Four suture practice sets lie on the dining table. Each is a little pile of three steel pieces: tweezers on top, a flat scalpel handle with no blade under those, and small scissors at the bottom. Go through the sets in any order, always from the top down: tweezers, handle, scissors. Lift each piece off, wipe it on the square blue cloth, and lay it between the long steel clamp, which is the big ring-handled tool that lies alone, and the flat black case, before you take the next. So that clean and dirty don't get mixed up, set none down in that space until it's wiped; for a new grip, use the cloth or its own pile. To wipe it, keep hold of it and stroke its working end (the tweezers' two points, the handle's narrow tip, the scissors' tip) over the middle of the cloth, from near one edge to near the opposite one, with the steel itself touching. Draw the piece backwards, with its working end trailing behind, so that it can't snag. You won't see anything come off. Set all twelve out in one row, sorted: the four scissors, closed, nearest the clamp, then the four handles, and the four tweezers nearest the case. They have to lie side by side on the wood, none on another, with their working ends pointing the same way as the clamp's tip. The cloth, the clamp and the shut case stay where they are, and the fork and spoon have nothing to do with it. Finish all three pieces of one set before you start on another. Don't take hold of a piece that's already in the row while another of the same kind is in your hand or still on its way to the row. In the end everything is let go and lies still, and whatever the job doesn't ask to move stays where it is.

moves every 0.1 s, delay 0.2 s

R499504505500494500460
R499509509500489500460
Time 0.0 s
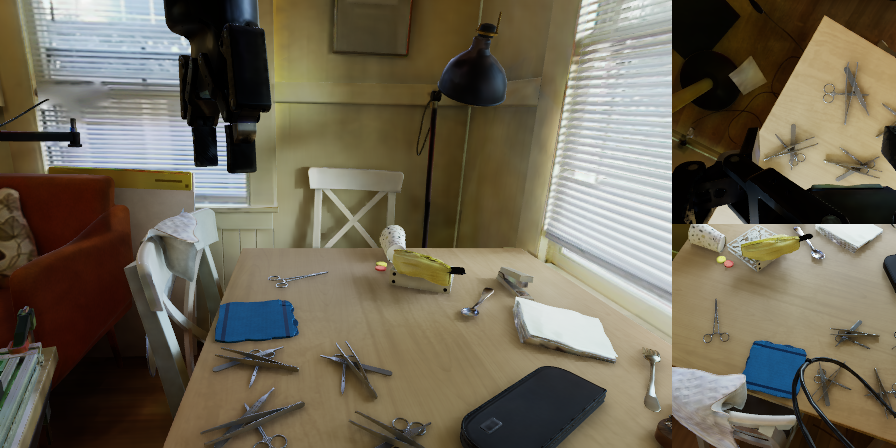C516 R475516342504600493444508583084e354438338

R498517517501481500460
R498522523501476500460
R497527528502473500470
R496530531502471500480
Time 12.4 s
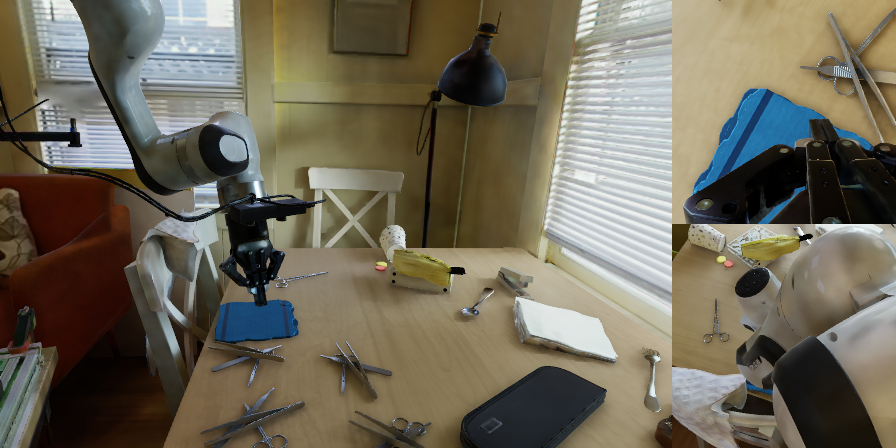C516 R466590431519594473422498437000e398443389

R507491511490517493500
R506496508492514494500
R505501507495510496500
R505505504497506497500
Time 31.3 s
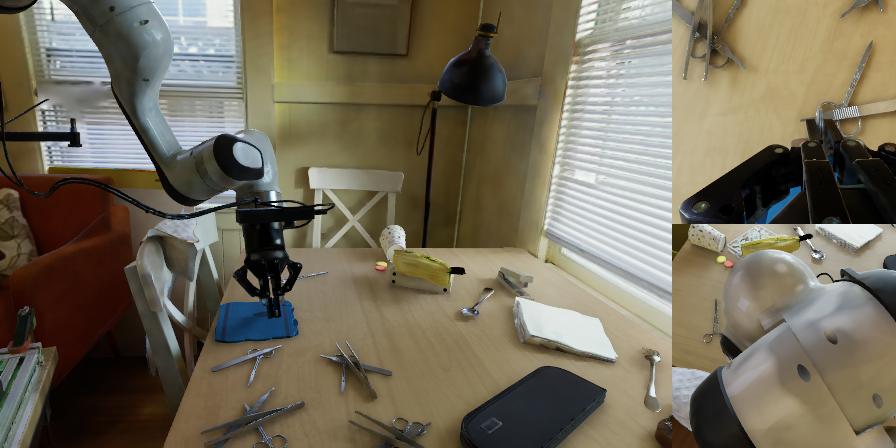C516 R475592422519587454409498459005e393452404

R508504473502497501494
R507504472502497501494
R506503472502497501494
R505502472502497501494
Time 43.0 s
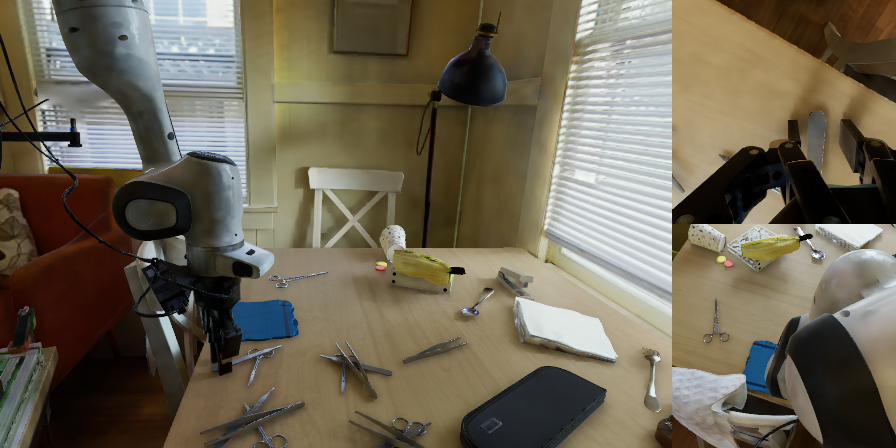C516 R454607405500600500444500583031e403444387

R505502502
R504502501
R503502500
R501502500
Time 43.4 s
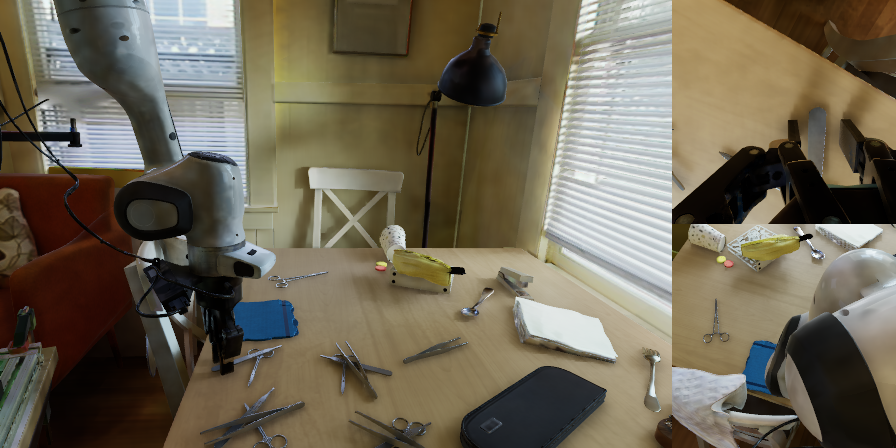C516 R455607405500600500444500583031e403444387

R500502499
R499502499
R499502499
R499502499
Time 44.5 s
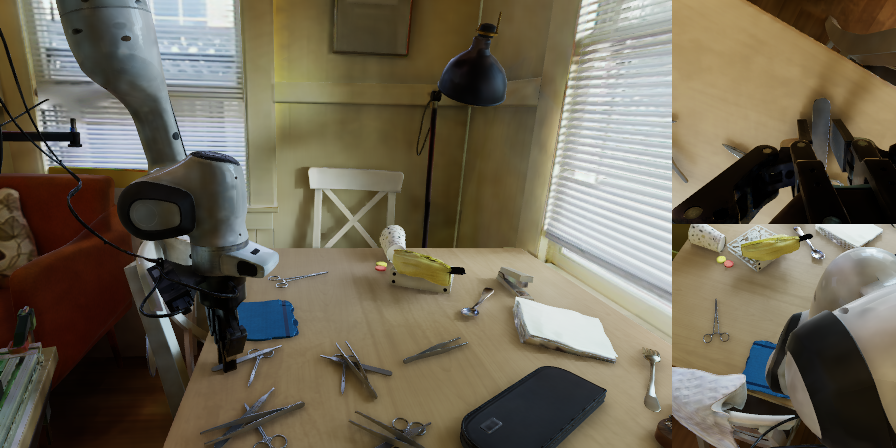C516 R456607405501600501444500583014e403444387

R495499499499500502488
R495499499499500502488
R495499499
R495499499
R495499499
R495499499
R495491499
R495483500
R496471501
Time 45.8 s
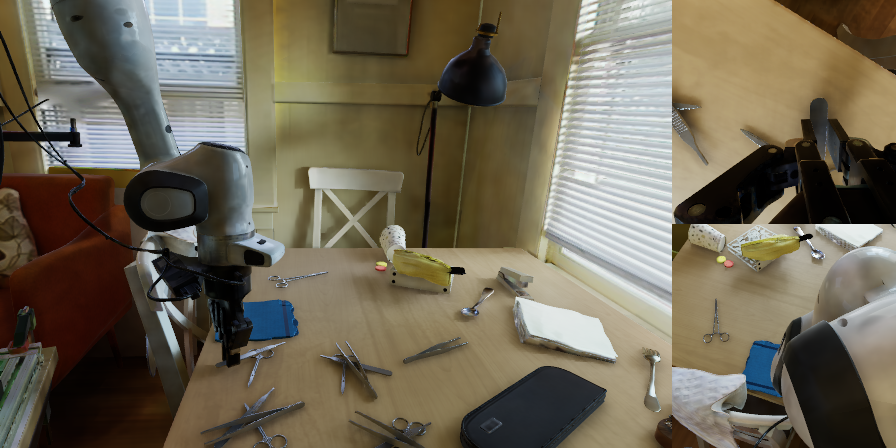C516 R459602403502600494443505582012e399442385

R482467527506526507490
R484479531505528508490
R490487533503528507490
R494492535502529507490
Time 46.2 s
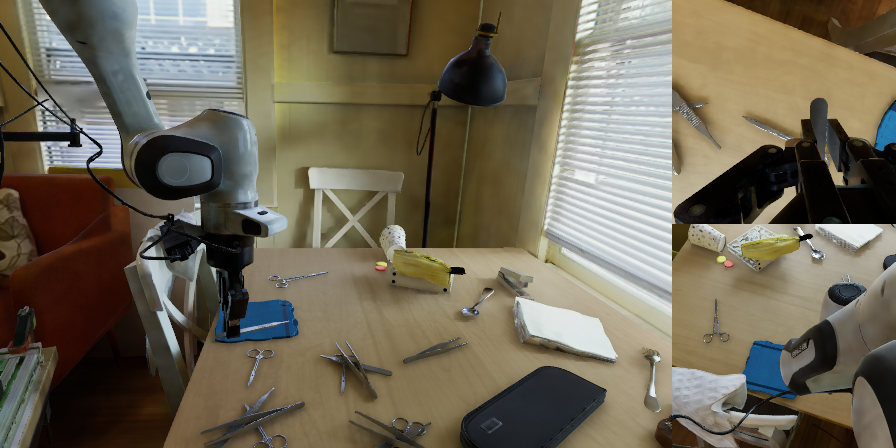C516 R458591407498600495460504591012e396437372

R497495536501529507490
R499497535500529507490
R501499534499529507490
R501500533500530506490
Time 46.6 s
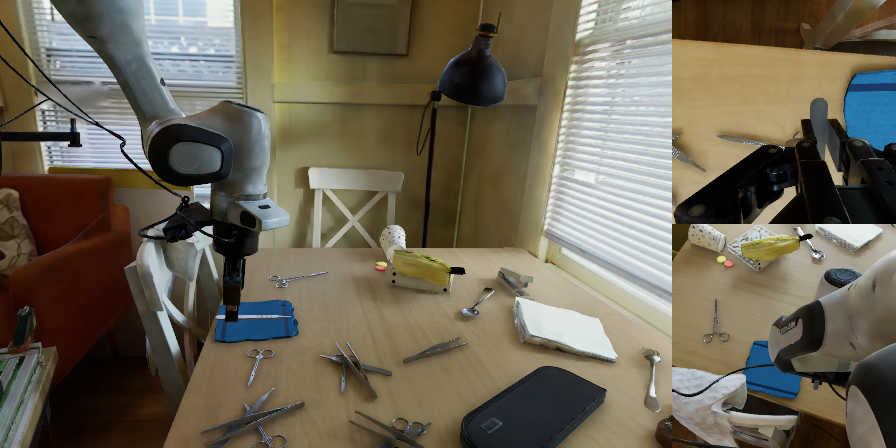C516 R456588415490600499486499599012e395437374

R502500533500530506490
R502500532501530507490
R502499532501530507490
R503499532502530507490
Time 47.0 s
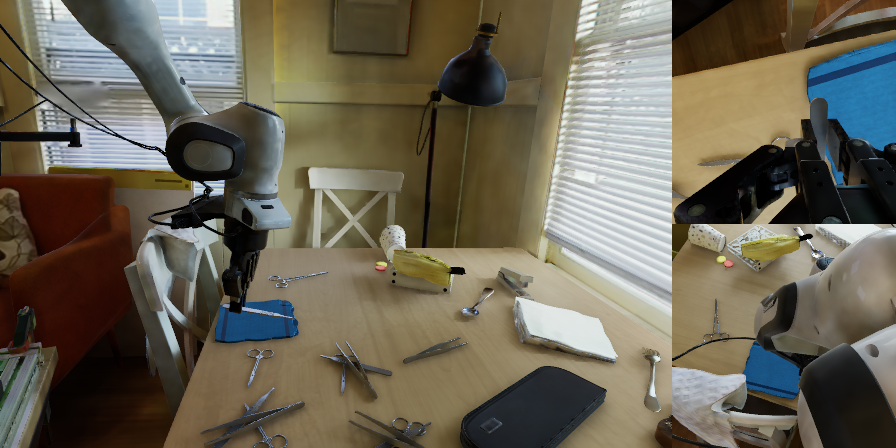C516 R457589424485599503514500599012e395440382

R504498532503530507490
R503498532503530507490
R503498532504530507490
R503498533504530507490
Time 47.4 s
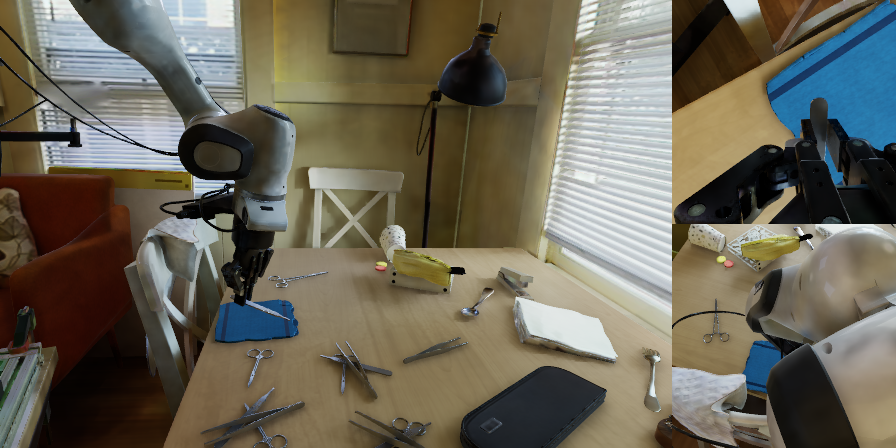C516 R458589432481598509541500591012e395442388

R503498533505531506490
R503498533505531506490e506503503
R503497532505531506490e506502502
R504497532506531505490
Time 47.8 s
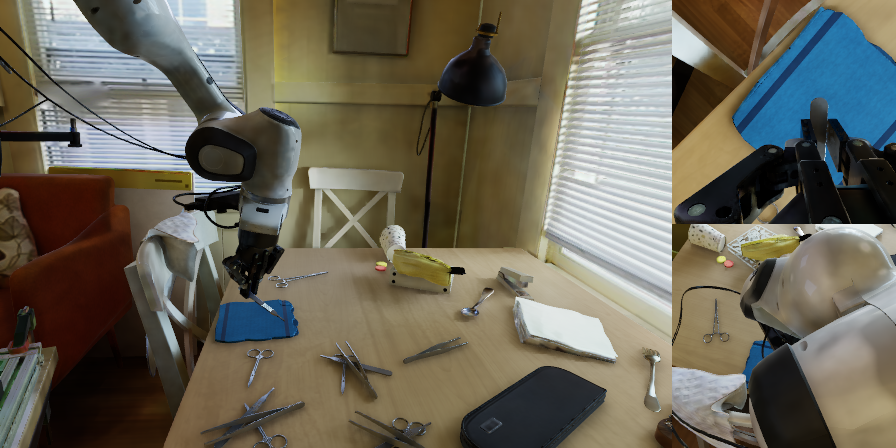C516 R458589440480596518565500576012e395444391

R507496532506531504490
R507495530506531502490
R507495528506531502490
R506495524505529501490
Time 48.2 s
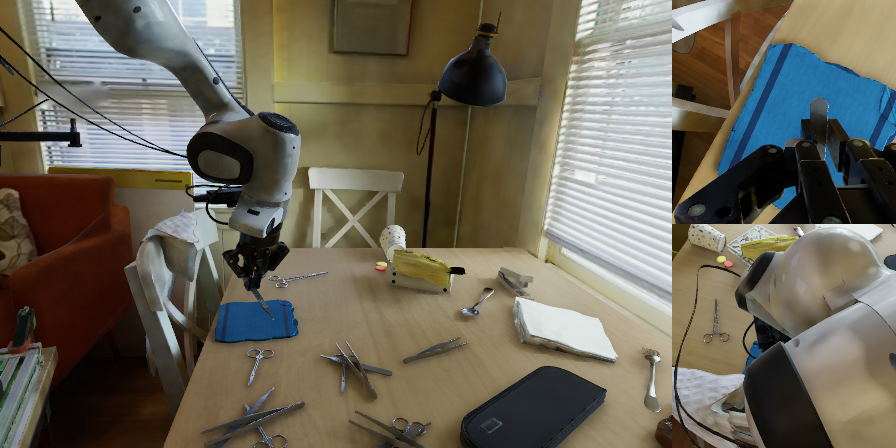C516 R458589449481594528583501555012e396445393

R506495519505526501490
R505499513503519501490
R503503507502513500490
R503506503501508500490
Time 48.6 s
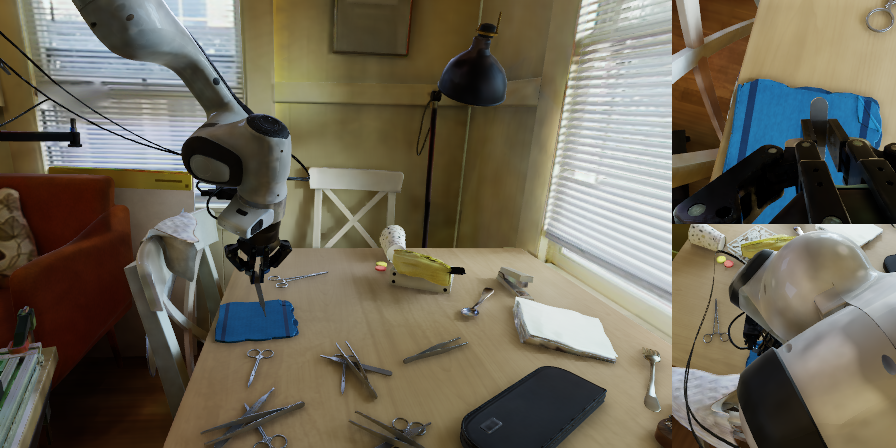C516 R459588456487592537594501533012e395446394

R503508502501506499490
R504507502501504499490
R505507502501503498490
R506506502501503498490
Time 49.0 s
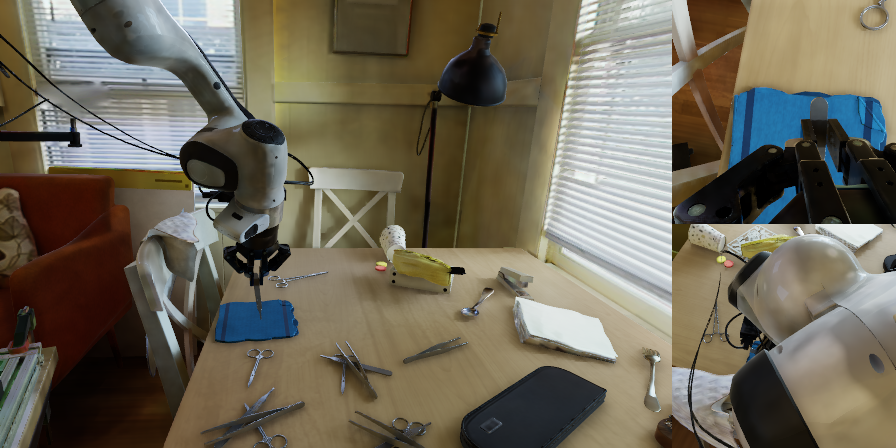C516 R459591456488592538596502527012e395447395

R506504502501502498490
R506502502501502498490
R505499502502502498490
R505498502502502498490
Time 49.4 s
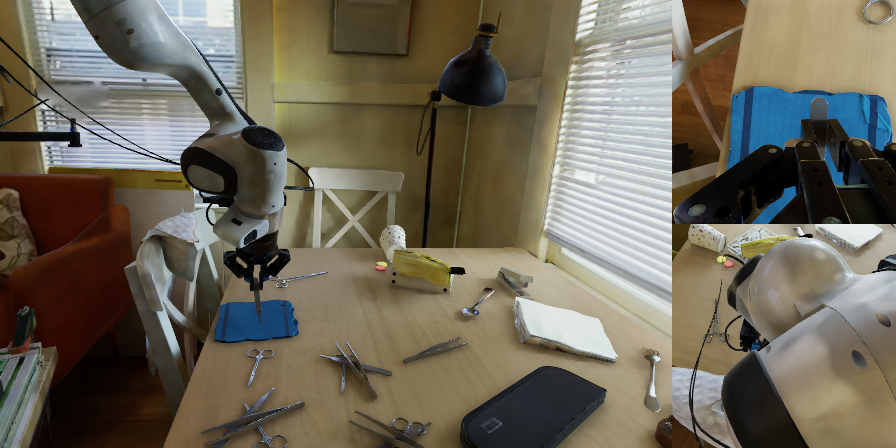C516 R459593456488592538596502526012e396448397

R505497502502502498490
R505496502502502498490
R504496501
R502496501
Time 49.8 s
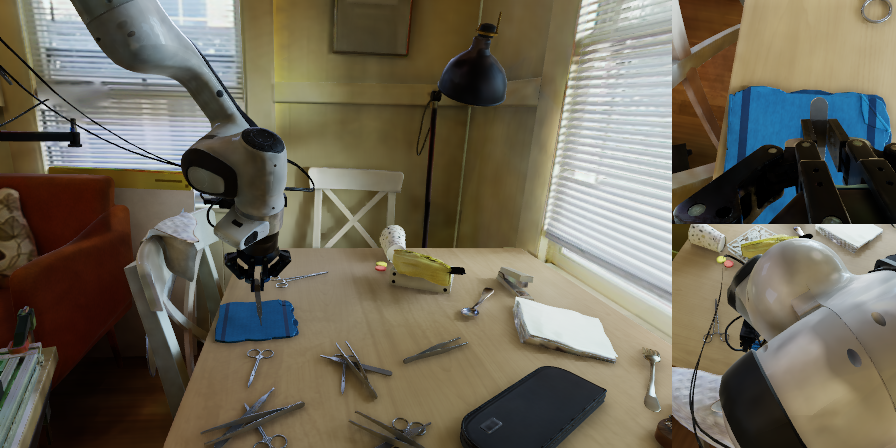C516 R460594457489592538597501526012e396449398

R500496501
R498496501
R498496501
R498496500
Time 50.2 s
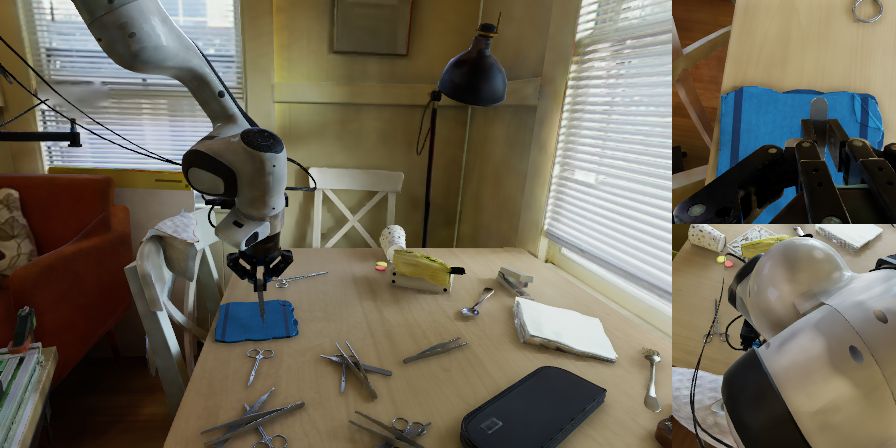C516 R461594457490592539597500525012e396449398

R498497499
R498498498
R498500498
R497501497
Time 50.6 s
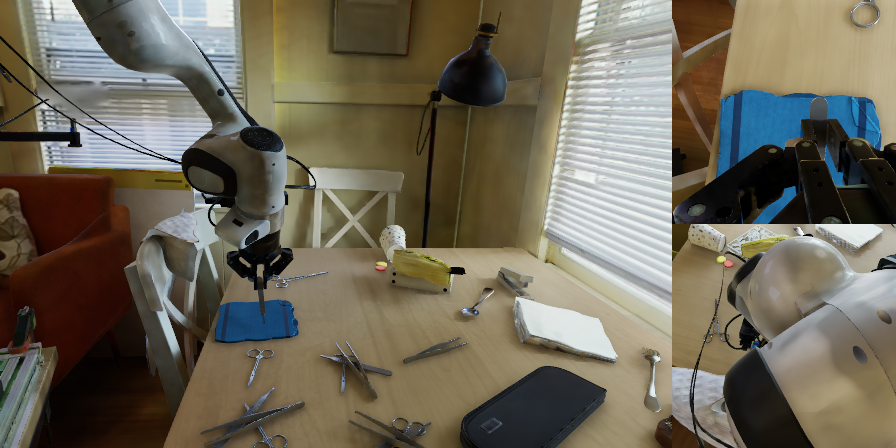C516 R461593458491591540597499525012e396448397

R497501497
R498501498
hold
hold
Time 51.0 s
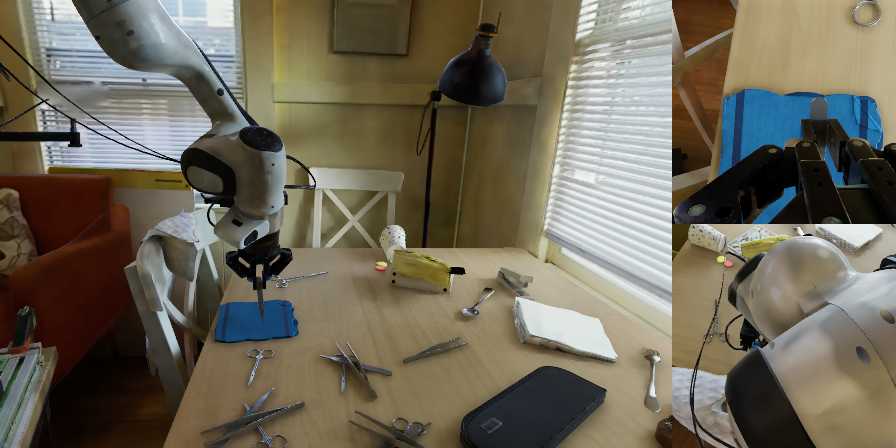C516 R460593457490591539597500525012e396448397

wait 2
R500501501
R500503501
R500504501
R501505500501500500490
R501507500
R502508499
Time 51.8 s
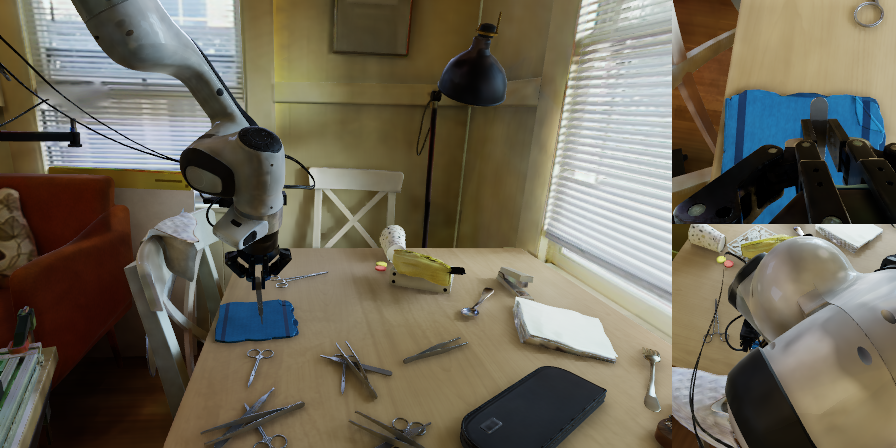C516 R460593457490591540597500525012e396448397

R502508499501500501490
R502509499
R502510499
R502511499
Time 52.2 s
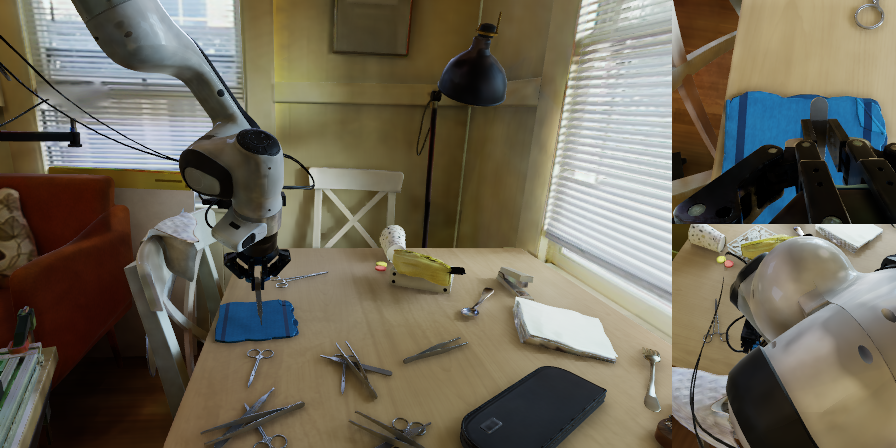C516 R460593457490590542597499524012e397448397

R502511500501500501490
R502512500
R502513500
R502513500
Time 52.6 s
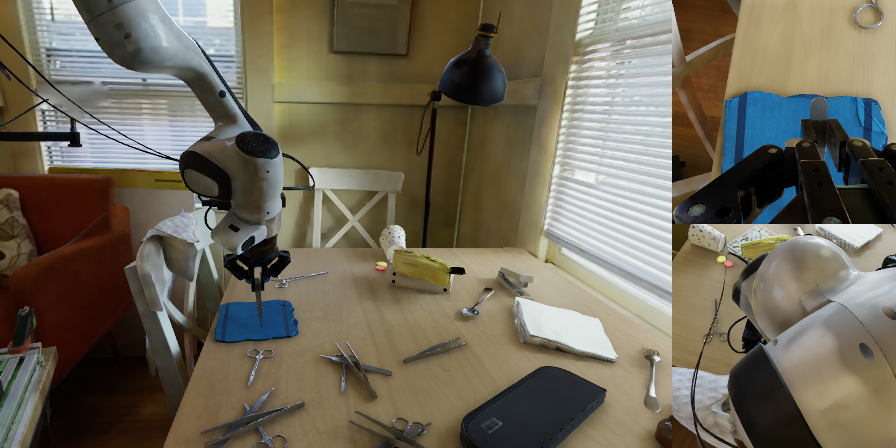C516 R460594457490590543597499524012e397448397

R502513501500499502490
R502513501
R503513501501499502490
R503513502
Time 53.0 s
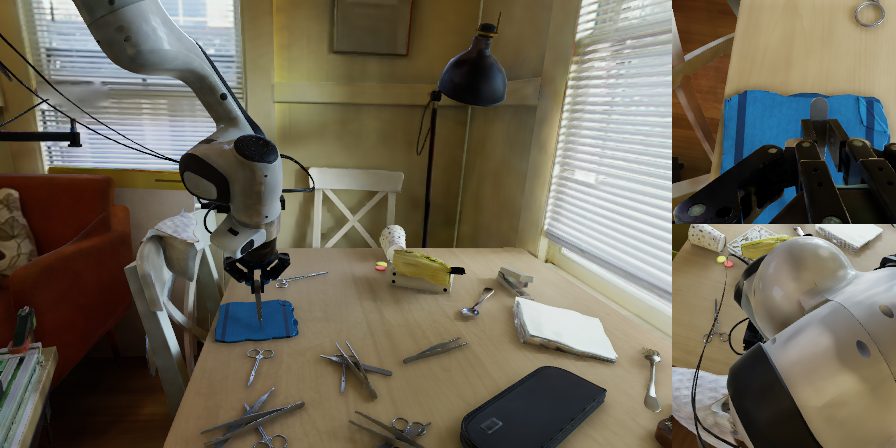C516 R460595457491589544597499524012e398448397

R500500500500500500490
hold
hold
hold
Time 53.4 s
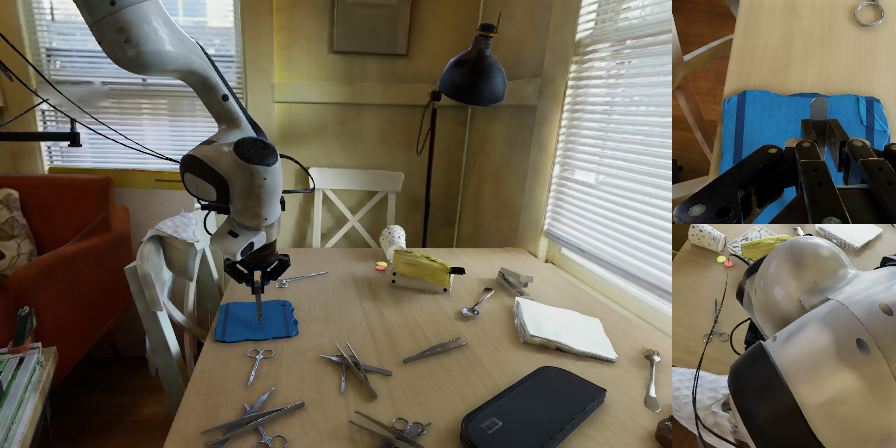C516 R460595457491589545597498524012e398449397

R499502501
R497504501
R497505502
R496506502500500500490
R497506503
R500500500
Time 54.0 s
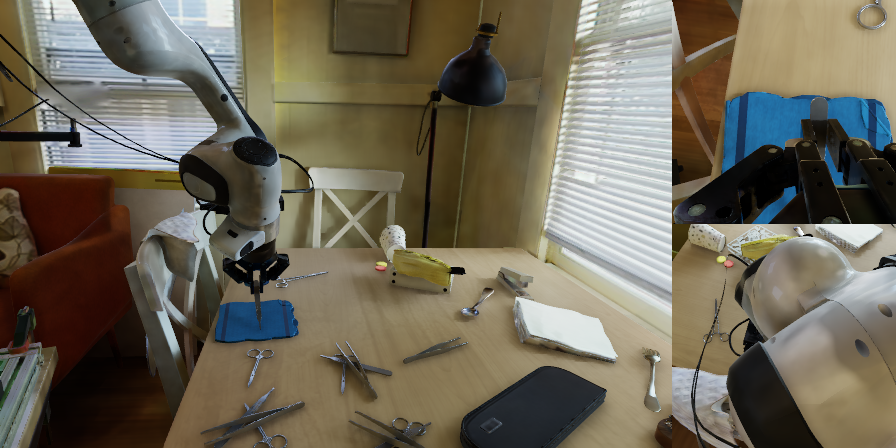C516 R459595457490589545597498524012e398449397

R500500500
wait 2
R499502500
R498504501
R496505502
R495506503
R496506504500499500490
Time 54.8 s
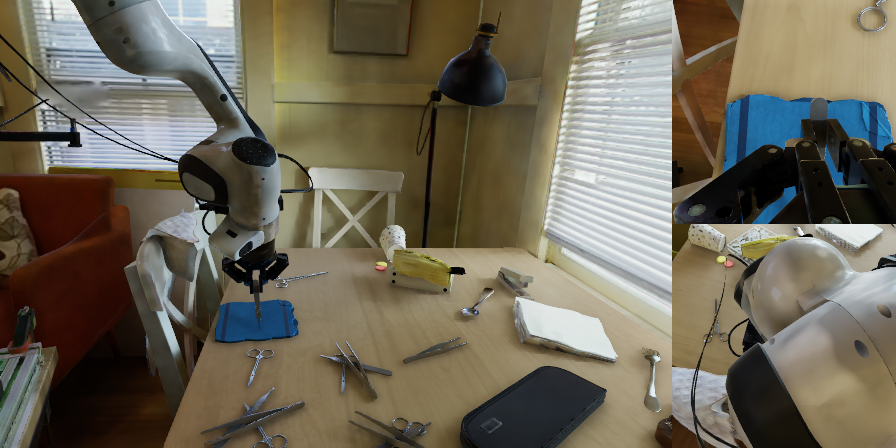C516 R459595458490589545597498524012e397449398

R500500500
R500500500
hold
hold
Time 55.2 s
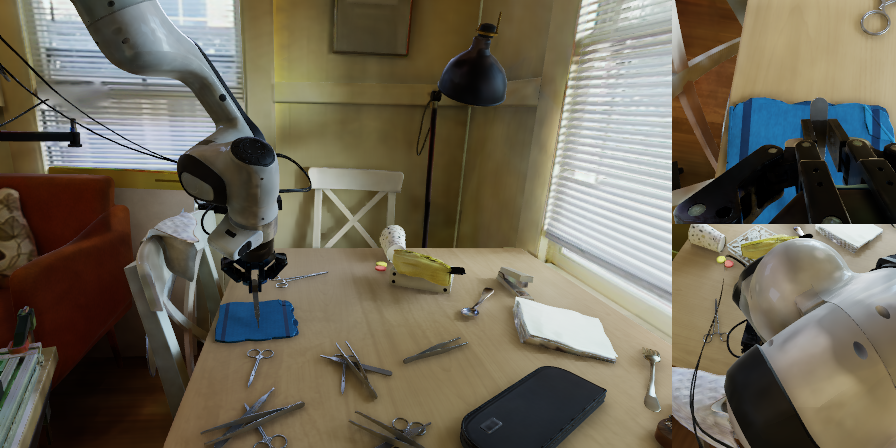C516 R458595458490589545597498525012e397449398

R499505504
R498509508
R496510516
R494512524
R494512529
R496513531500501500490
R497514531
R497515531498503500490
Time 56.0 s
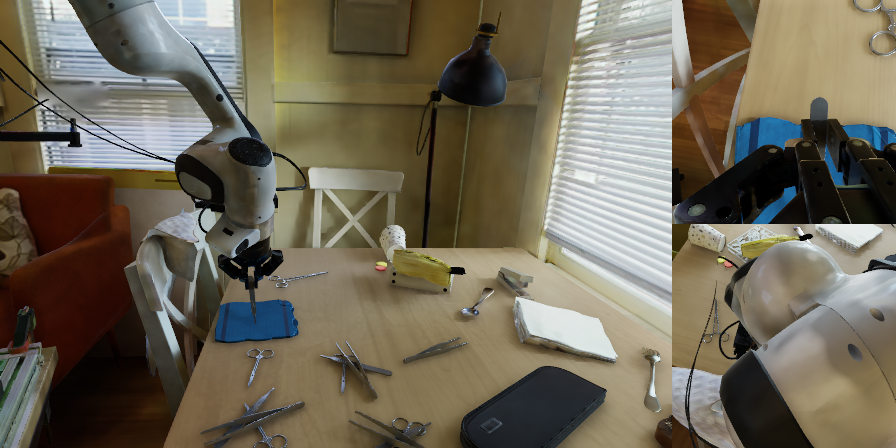C516 R455595463489588547596498527012e396449399

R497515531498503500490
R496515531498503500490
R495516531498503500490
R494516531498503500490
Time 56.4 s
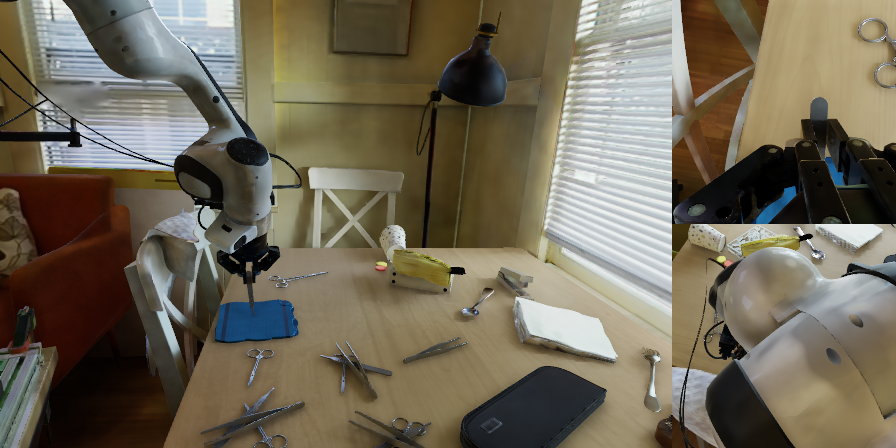C516 R452595471489587547596498527012e395451402

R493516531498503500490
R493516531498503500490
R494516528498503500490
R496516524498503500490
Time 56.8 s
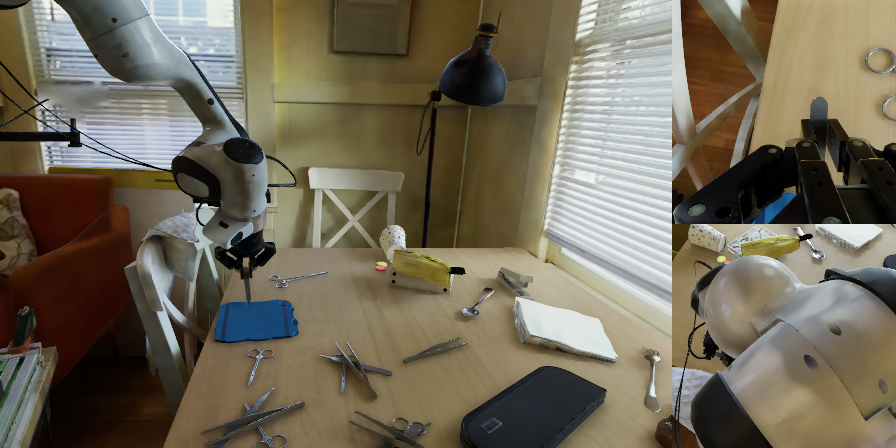C516 R448596479489587547596498527012e393453405

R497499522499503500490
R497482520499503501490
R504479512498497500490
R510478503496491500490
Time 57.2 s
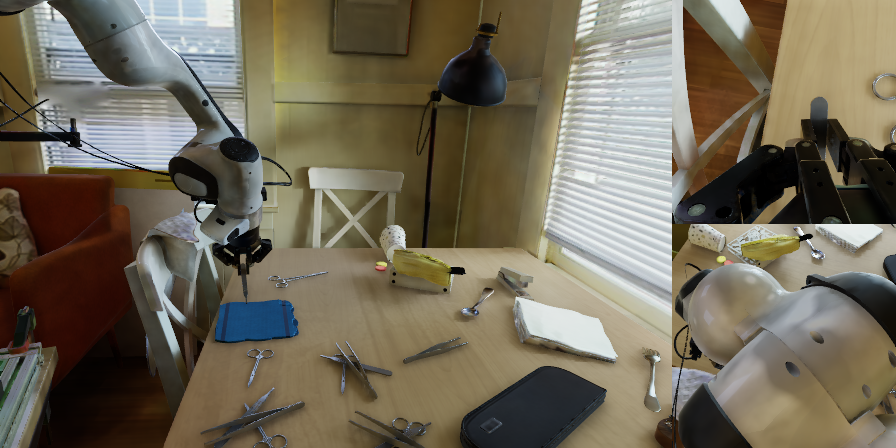C516 R446595485489587547596497526012e392454406

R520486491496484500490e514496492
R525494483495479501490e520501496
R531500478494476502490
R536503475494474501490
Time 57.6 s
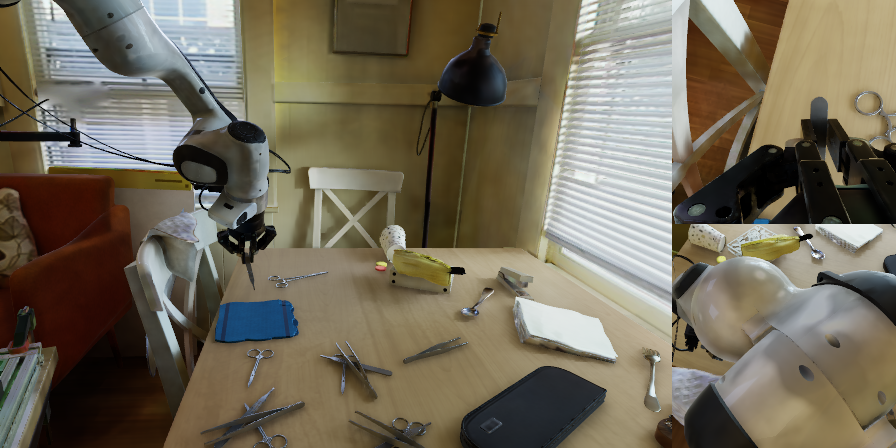C516 R449589486488589544593495536012e392452404

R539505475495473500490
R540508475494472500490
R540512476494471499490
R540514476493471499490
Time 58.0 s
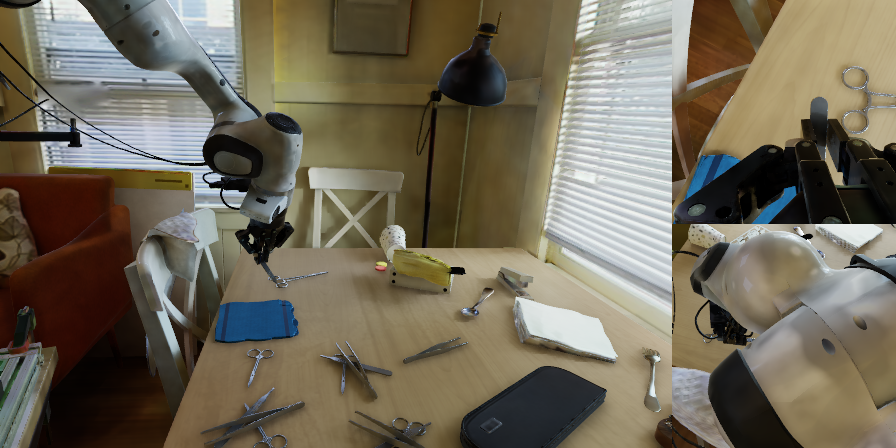C516 R459586479479591536582496557012e398452402

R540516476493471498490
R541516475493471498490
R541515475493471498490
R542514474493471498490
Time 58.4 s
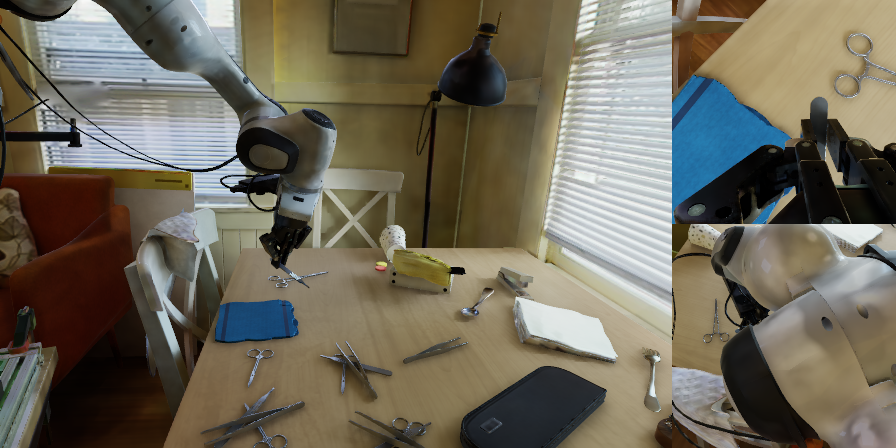C516 R470586472474593527563495577012e404456403

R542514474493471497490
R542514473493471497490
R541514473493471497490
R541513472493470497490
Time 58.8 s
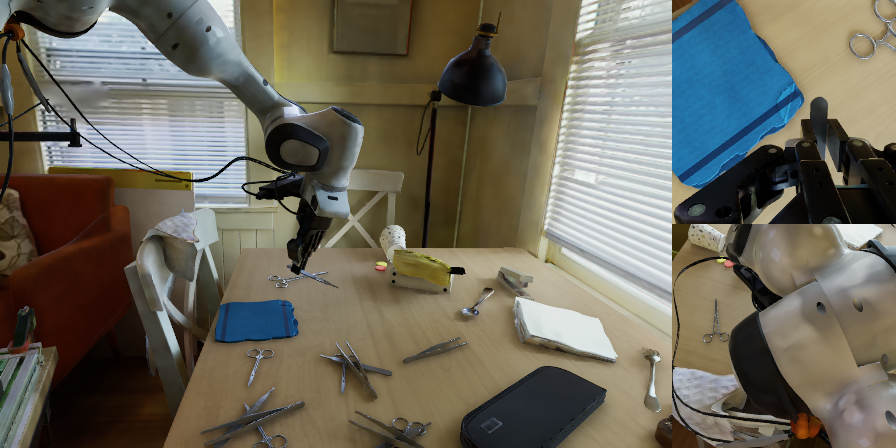C516 R482586464473595517540494592012e410460405

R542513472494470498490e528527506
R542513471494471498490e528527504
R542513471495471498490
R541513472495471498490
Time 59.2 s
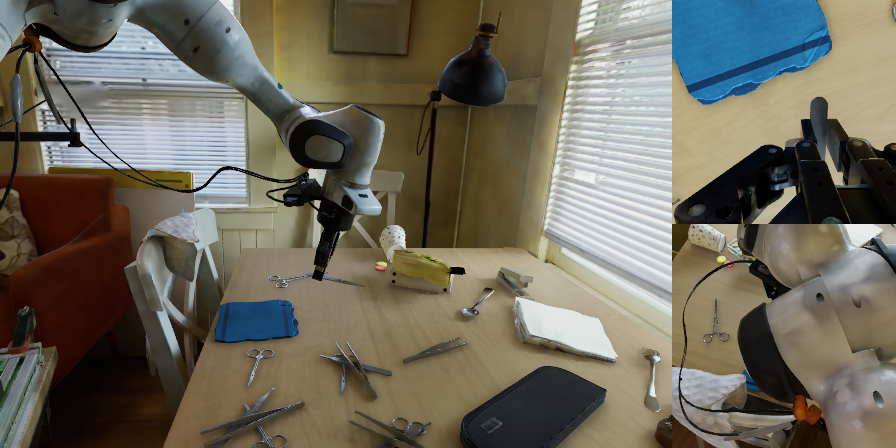C516 R493587457476597508512495599012e415464406

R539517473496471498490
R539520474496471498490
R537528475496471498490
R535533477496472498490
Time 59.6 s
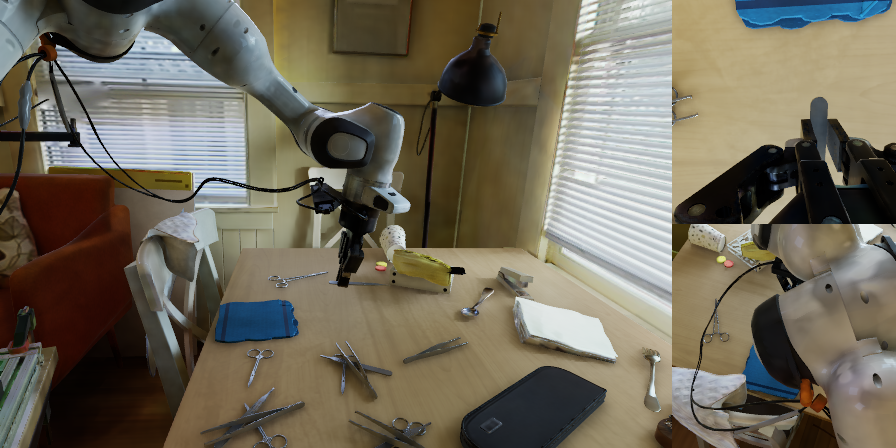C516 R506587449481598501485496599012e421467405

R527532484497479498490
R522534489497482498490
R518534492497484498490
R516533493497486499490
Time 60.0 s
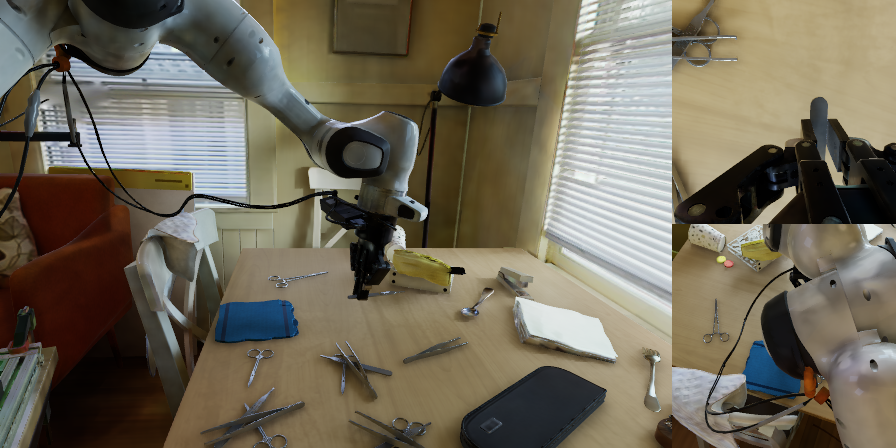C516 R514591442484599496462497592012e425471404

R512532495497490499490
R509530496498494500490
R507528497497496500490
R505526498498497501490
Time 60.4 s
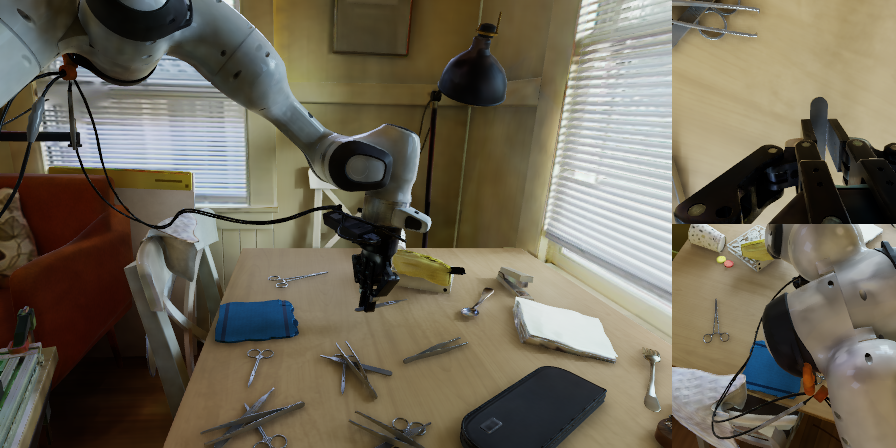C516 R517597441487599495451498587012e427475405

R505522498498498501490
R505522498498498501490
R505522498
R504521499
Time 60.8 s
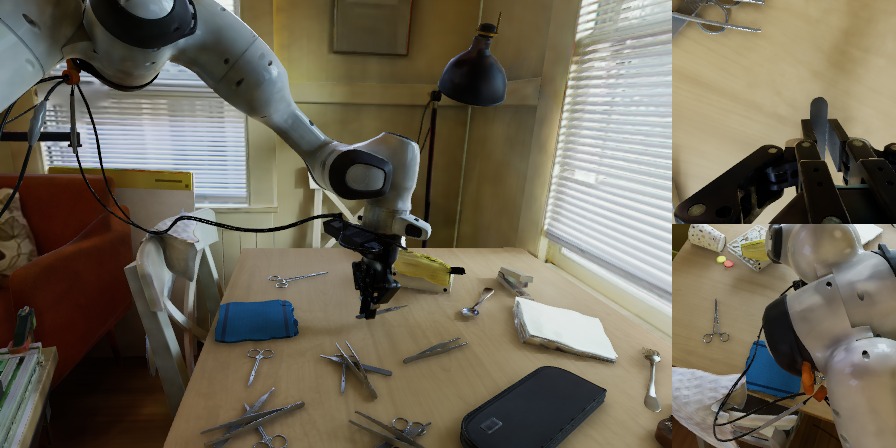C516 R518600441487599494450499587012e428477406

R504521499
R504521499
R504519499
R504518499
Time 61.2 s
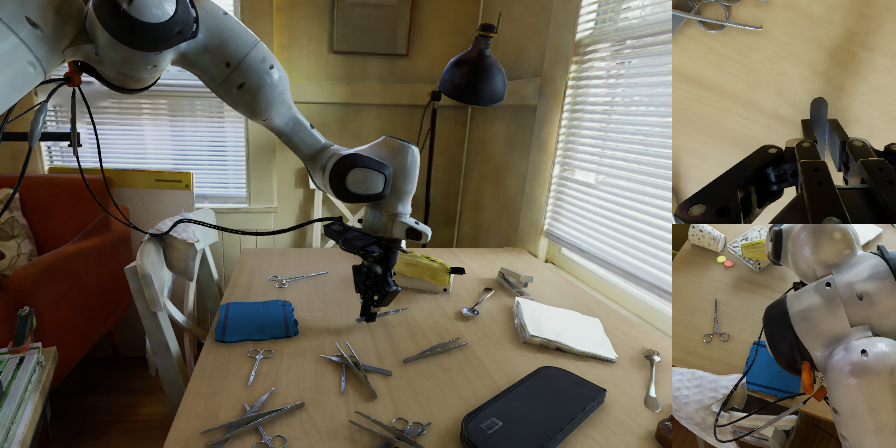C516 R518602441488599494450499587012e429478406

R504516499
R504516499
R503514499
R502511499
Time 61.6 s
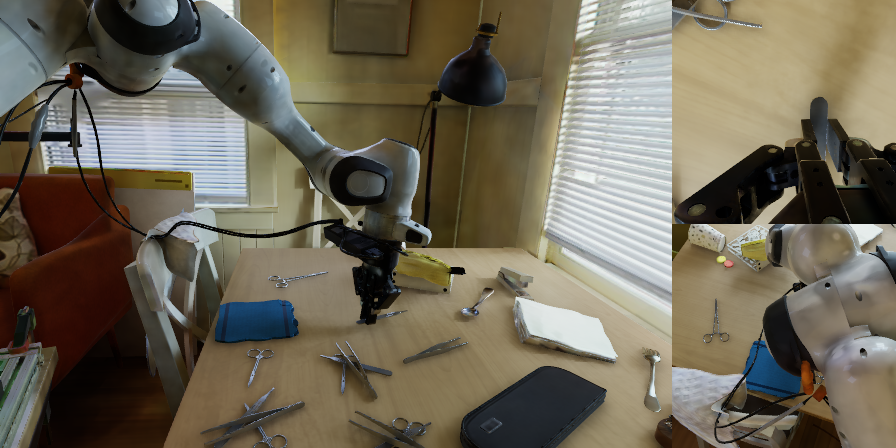C516 R518603441487599494450499586012e429479406

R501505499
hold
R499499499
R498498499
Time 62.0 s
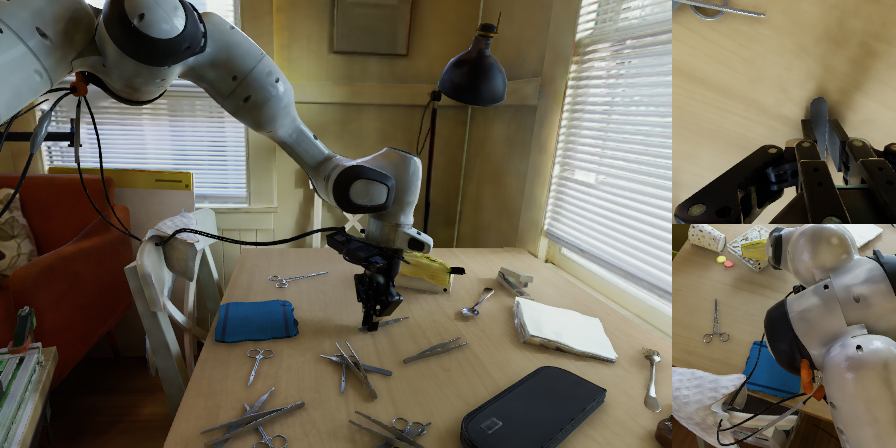C516 R519607441487599493449499586012e431482407

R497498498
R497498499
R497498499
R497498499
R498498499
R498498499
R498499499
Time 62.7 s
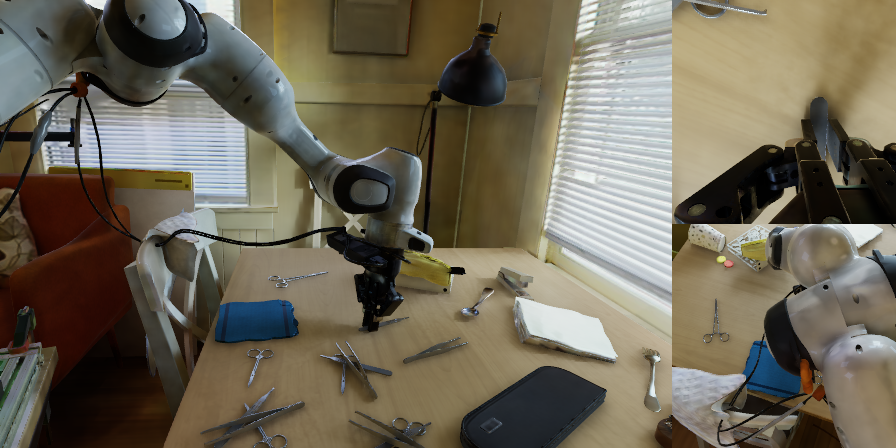C516 R519607441487599493448500586012e431482407

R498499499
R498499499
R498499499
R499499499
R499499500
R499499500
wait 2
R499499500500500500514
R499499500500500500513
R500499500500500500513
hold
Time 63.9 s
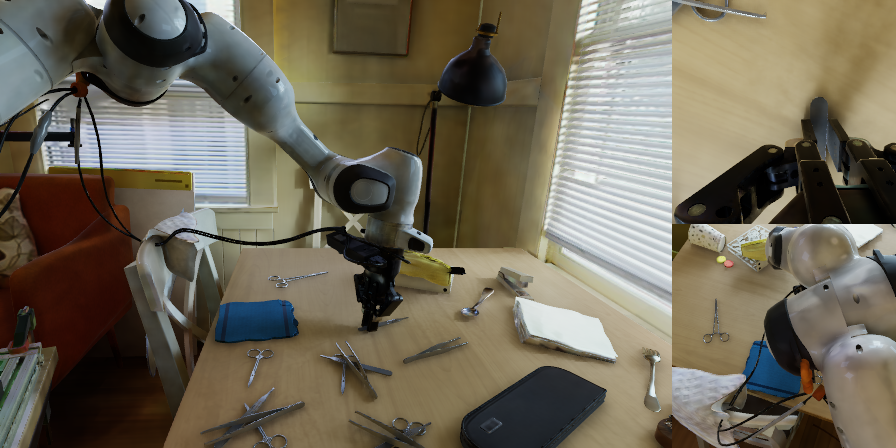C516 R519607440486599492449500586016e431482407

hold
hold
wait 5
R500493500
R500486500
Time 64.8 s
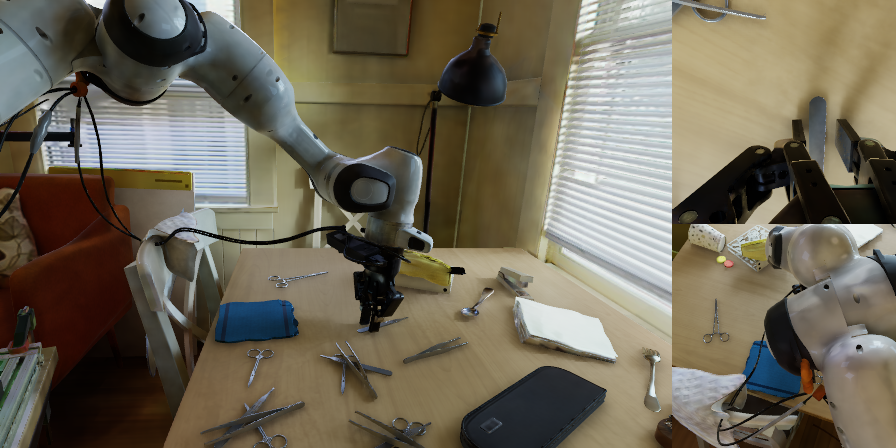C516 R519606440486599492448500586025e431481406

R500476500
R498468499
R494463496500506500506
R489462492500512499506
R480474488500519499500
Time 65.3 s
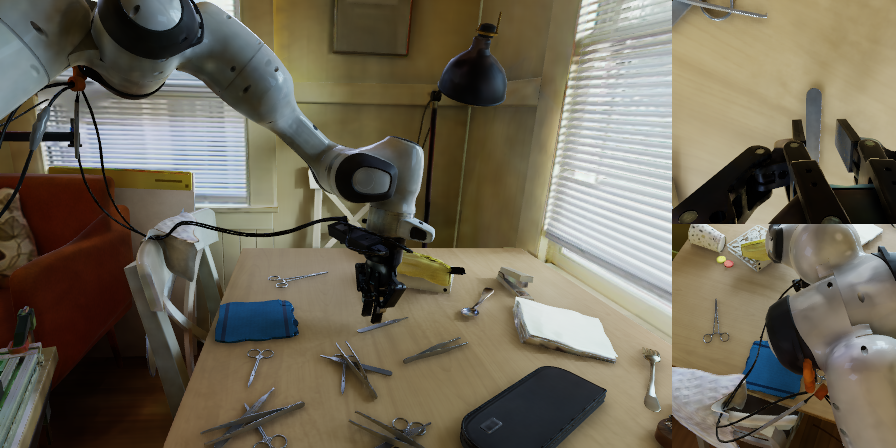C516 R520600441487599493449499586025e430479405

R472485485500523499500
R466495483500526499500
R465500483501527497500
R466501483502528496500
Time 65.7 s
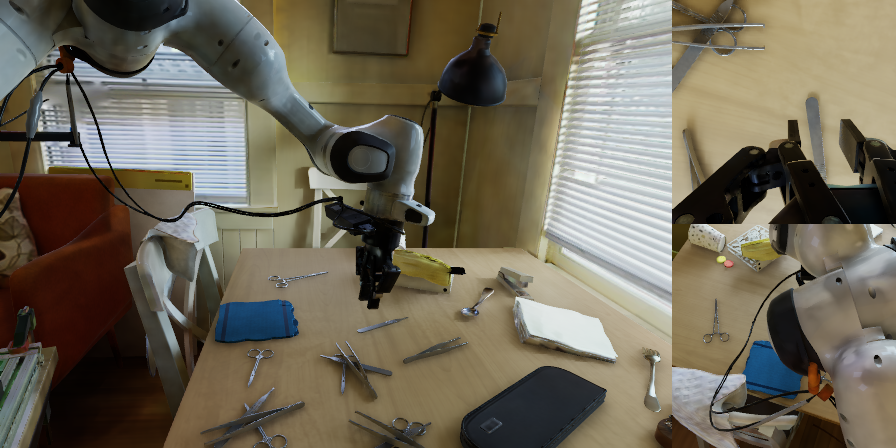C516 R516592438486599494464501593031e426471403

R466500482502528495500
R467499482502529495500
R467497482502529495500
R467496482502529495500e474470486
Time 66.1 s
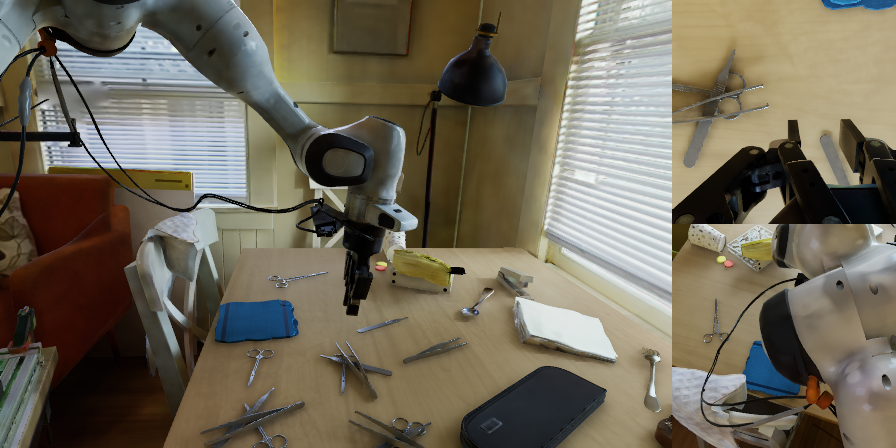C516 R507593432487599496490502599031e420464402

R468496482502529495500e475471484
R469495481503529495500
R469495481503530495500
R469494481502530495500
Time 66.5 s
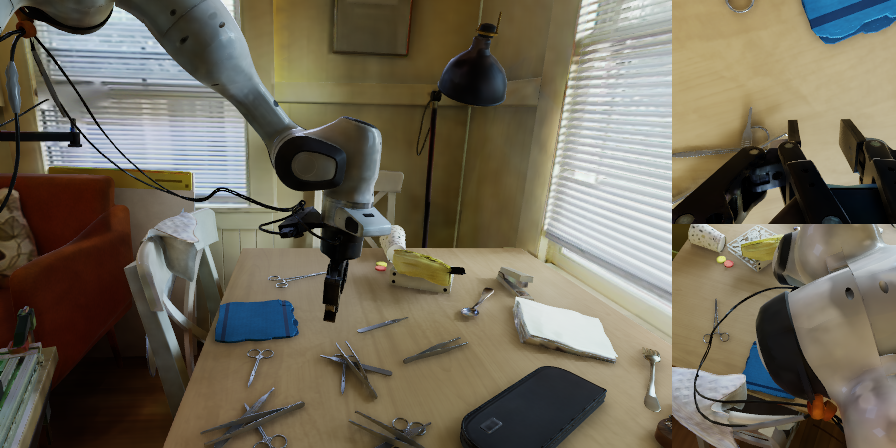C516 R498593427489599498518503598031e414457400

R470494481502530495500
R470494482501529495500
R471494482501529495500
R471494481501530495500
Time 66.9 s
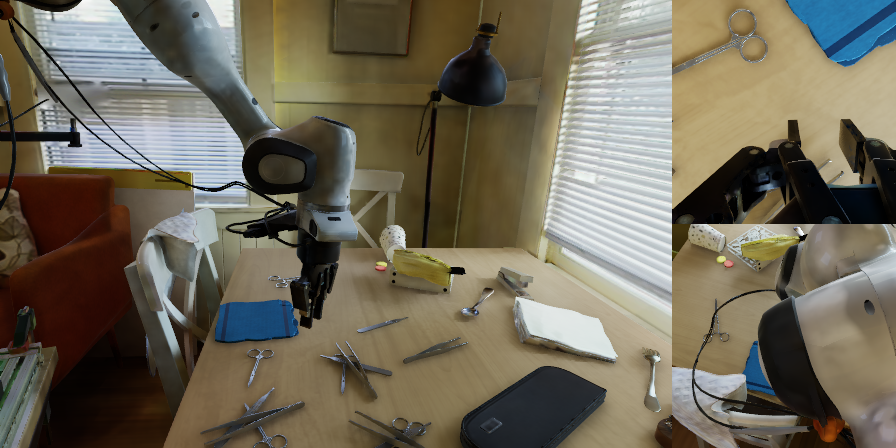C516 R489593421492600500544504590031e408451396

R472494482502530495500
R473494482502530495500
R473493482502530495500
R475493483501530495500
